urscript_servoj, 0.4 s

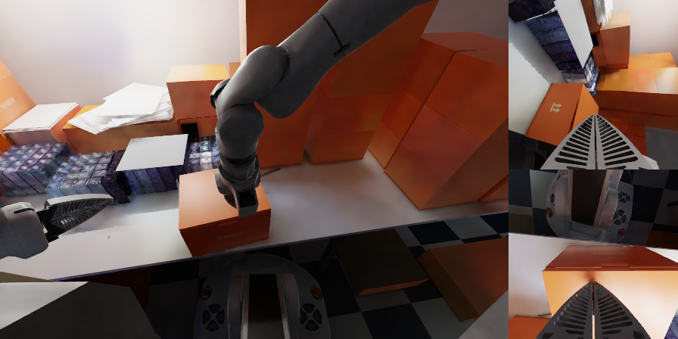R joints 49 -8 -126 -119 0 -1 50, 234 70 198, 21 6 -98, -26 97 0, 0. L joints 140 41 -61 -107 -140 62 -3, 181 378 294, 75 -57 -35, 28 -21 94, 0. Base. Head 0 44. Camera -116 25 682, 71 0 -70, 0 -100 -1
servoj([0.8544, -0.1352, -2.1907, -2.0748, -0.0032, -0.0255, 0.8756]) # right
rq_move(255) # right
servoj([2.4485, 0.7095, -1.0577, -1.8639, -2.4444, 1.0836, -0.0519]) # left
rq_move(255) # left
set_base([0.000, 0.000, 0.0000])
set_head([0.0000, 0.7732])

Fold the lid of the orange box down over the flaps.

servoj([0.8315, -0.1200, -2.2035, -2.0584, -0.0192, -0.0366, 0.8664]) # right
